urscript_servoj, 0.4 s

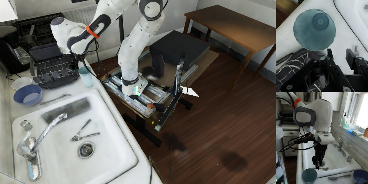R joints -55 -34 15 -160 1 129 16, 250 -247 185, -6 -12 -99, 84 53 -12, 31. Camera 596 597 864, -51 -44 -74, -66 75 0
servoj([-0.9528, -0.5962, 0.2557, -2.7950, 0.0167, 2.2555, 0.2762])
rq_move(166)

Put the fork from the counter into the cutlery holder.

servoj([-0.9011, -0.3995, 0.2135, -2.6751, 0.0581, 2.3714, 0.0546])
rq_move(167)
